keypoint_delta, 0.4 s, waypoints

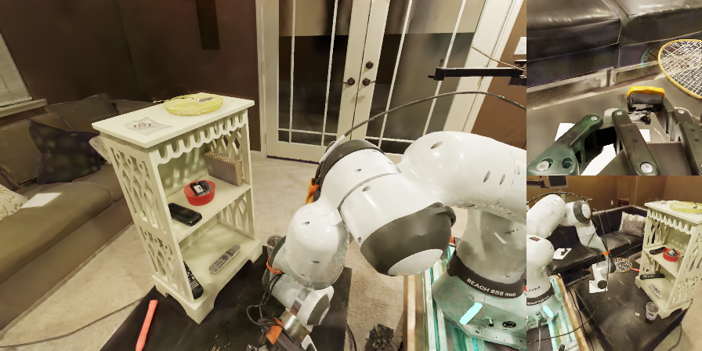R -70 803 273, -65 42 -63, -72 -10 68, 32. Camera 963, -2 51 86, 100 3 0

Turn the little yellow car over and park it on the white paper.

R513583482470467513518478470
